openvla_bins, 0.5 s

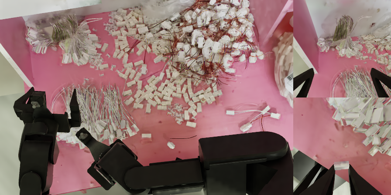R -91 166 1010, -17 18 97, 68 -69 25, 23. L -223 -10 992, 5 -78 63, 100 5 -2, 99. Camera 1053, 0 -33 -95

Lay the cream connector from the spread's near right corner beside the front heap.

128 133 141 128 128 127 51 128 128 128 128 128 128 252
